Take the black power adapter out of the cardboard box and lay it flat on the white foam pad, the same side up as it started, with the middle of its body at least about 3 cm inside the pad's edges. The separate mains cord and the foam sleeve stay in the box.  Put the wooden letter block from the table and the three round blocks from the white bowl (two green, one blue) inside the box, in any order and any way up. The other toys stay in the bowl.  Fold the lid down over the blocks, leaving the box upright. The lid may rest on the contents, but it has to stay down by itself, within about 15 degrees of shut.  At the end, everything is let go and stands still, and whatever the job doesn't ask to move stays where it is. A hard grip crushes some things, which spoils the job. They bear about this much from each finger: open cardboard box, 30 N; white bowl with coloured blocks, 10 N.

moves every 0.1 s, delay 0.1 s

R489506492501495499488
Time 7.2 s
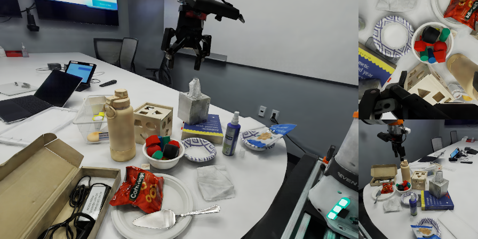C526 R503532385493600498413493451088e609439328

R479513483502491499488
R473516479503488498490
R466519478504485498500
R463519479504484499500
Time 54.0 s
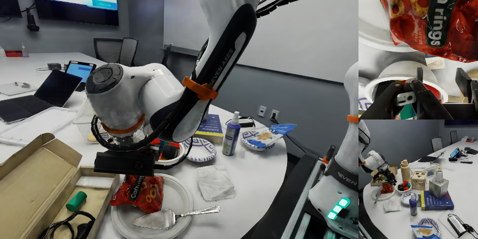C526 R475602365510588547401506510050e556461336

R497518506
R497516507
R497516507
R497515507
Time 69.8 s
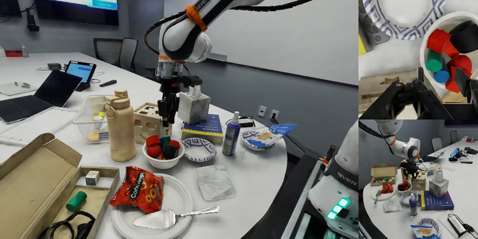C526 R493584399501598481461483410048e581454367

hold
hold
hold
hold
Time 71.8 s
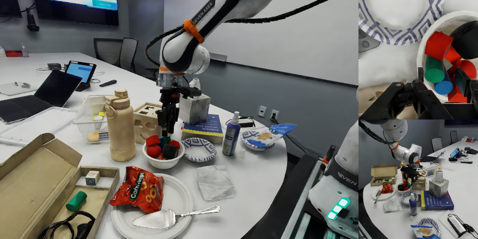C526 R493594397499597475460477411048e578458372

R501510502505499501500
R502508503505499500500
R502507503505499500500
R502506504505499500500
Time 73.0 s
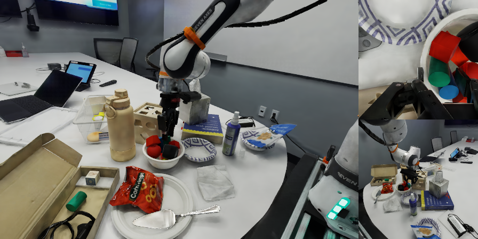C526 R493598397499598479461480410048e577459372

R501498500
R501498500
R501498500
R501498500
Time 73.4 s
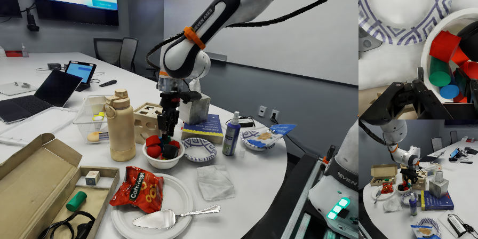C526 R493597397499598479460480411048e577459372

hold
hold
hold
hold
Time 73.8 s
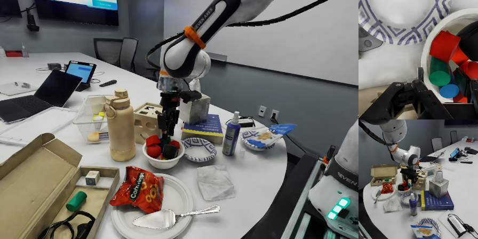C526 R493597397499598479460480410048e577458372

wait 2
R500502499
R500503499
R500503499
R500502499
R499502500
R499502500
R499502500500500500460
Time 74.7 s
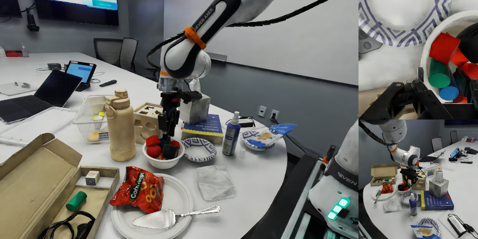C526 R494597397499598479460480410048e577458372

R499502500500500501460
R499502500500500501460
R499501500500500501465
R499501501500500500470
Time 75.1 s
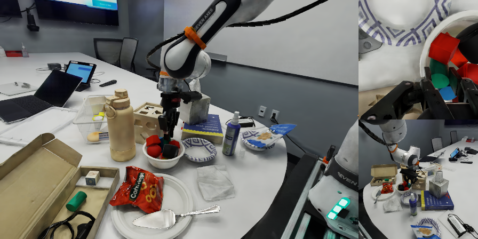C526 R494597397499598479460480410030e577458372

R499501501500500500470
R499501501500500500470
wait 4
R498496503
R497490505
R496485507
R496480508
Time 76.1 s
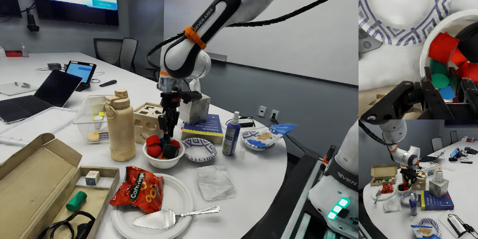C526 R493597397499598479460481410030e577458372

R497469506
R499459505
R501445502
R503435498
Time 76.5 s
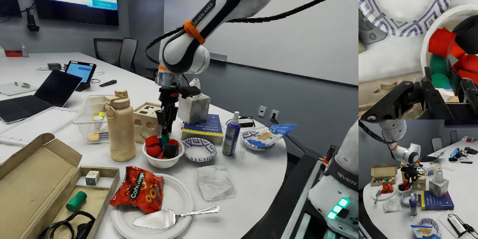C526 R492592400498598481460482410030e578457370

R498438487498499500490
R494444478499498501490
R487465466500497503490
R482483459501497504490
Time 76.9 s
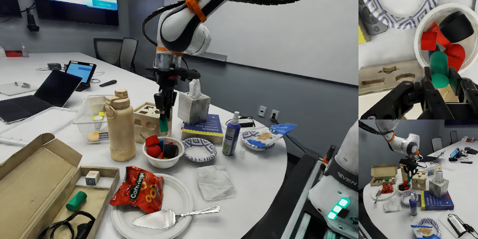C526 R489577399497599483461483410030e581452364

R480497455502498504490
R477505455504499505490
R476507456505499505490
R477507459506499505490
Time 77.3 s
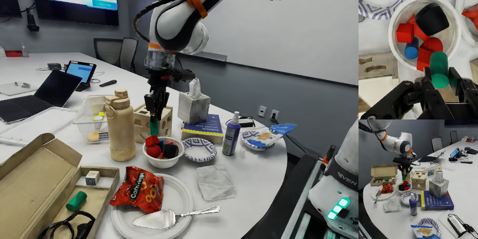C526 R481576388492599486464484408030e581450359

R476507461506498505490
R475508462506498505490
R475509463506498505490
R473511463506498506490
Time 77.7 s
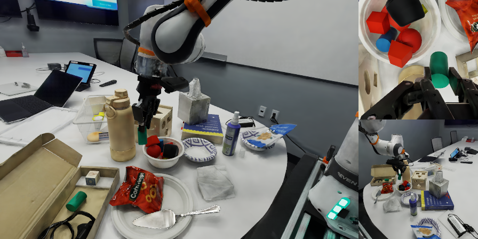C526 R473578376487599493466488406030e578451356

R473512464506499506490
R473513465506499506490
R473513466506499505490
R472513466506499505490
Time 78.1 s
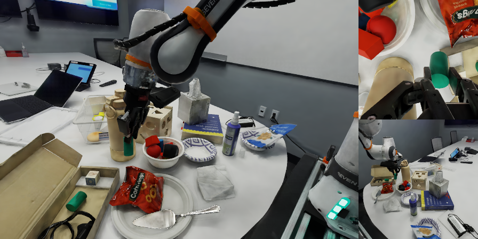C526 R464582364480598499469493405030e573452354

R471512467506499505490
R469511467505499505490
R469510470504499504490
R471509474504499503490
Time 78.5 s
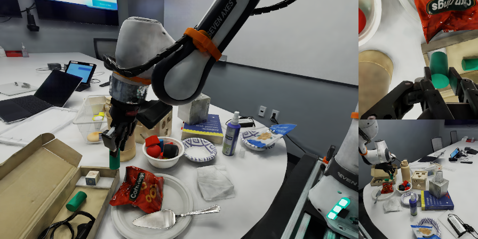C526 R457586353475597504471497404030e567455350

R474508480503500502490
R480505489
R483504492502500502490
R485504495
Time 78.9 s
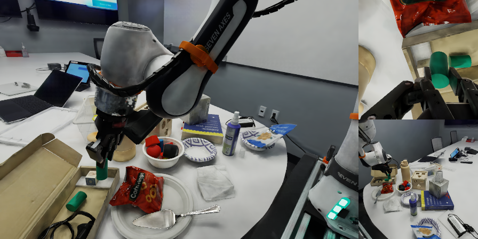C526 R451588345472596507472499404030e562458347

R486504494
R487503494502501501490
R487503494
R488502495
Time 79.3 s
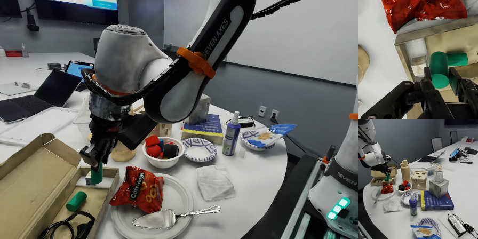C526 R449589343471595508473500404030e560459346

R489502495501500501490
R490502497
R491502498
R492501500
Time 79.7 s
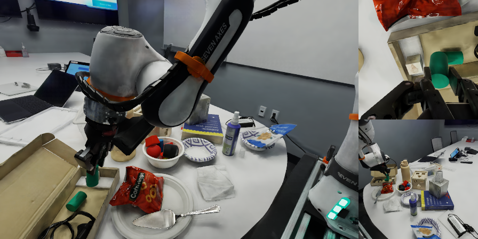C526 R447590340470595508473500404030e559460345

R493500501
R494500502
R495500503
R495500503
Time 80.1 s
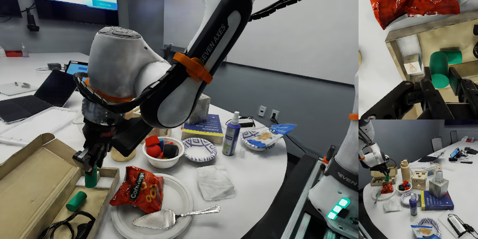C526 R446590340470595508473500404030e558460345

R496500502
R498500501
hold
hold
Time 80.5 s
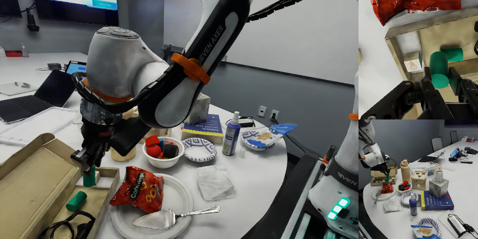C526 R445590340469595509473500404030e558461345

hold
R502500501
R502500501
R502500501
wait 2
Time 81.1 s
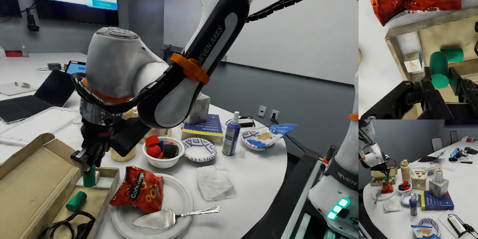C526 R445590341470595509473500404030e558461345

hold
hold
R502505500505500496490
R504511501509501491490
R503516500511501489490
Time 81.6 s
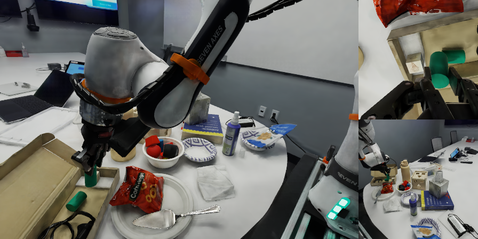C526 R446591341472595511473504404030e557461344

R501519498510501490490
R499521498506501493490
R499522500503501496490
R499520502
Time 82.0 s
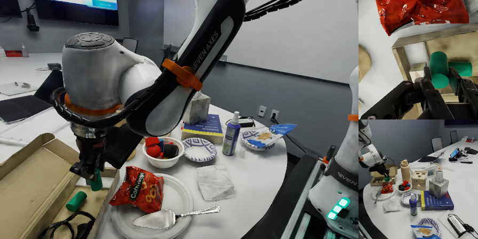C526 R448595340482596521472516405030e554464340

R499515503
R499512501
R499510499
R499511498
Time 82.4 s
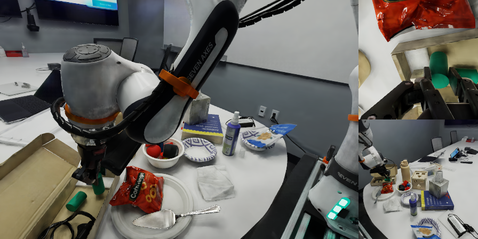C526 R448599342483596522472517406030e552466340

R499509498
R498510498
R498510497
R497508497
